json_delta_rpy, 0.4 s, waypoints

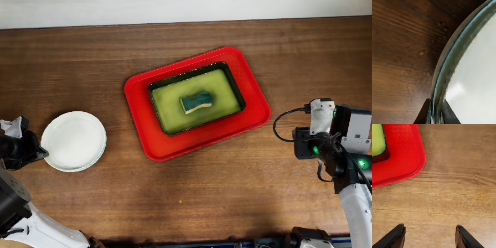R 268 -271 175, 56 1 -83, 2 -100 0, 42. L 285 425 43, 12 -32 -94, 40 -85 34, 9. Camera 26 25 889, 37 -1 -93, -4 -100 0

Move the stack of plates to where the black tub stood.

{"right": {"position": {"x": 0.8, "y": 0.4, "z": 0.3}, "rotation": {"roll": 0.0, "pitch": 0.1, "yaw": 0.1}}, "left": {"position": {"x": 6.0, "y": -0.3, "z": -12.0}, "rotation": {"roll": -1.6, "pitch": -1.5, "yaw": 0.7}, "grip": 0.00}}
